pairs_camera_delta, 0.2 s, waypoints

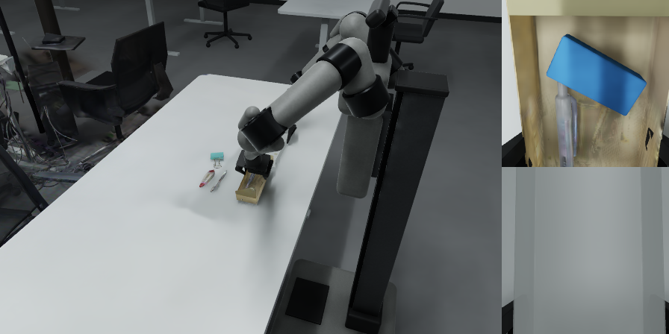R 114 -114 1618, -16 98 12, -94 -19 27, 75. L 18 26 1370, 10 55 83, 95 20 -25, 70. Camera 870, 0 -81 -58

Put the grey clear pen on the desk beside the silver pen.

R: position x=+0 y=+0 z=+0 grip=-7 | L: position x=+0 y=+5 z=+9 rotation rx=-8.4 ry=-0.9 rz=+2.2 grip=-7
